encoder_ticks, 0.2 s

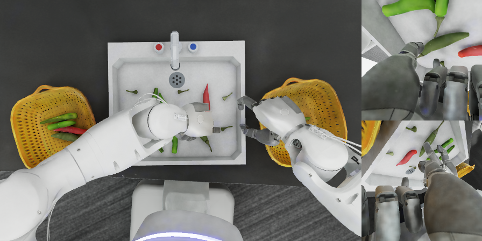R joints 69 -64 -7 104 -86 4 -8, 433 -159 135, -3 38 -93, -100 -8 0, 36, tips -48 -72 198, -45 -114 196, -24 -75 101, -4 -76 95, 16 -83 86. L joints 79 -20 -24 76 -111 6 26, 385 -57 46, -17 -7 -98, 41 -91 0, 36, tips -47 71 200, -45 114 199, -21 73 101, -1 75 98, 17 80 87. Camera 435 -1 856, -2 1 -100, 1 -100 -1
2836,1323,1970,3231,1069,2095,1956,36,-48,-72,198,-45,-114,196,-24,-75,101,-4,-76,95,16,-83,86,2947,1824,1777,2908,789,2119,2339,36,-47,71,200,-45,114,199,-21,73,101,-1,75,98,17,80,87

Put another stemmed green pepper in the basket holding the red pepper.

2836,1323,1970,3231,1069,2095,1956,38,-48,-72,198,-45,-114,196,-24,-75,101,-4,-76,95,16,-83,86,2933,1831,1772,2891,782,2106,2340,38,-46,72,200,-45,113,198,-21,73,101,-1,75,98,17,80,87
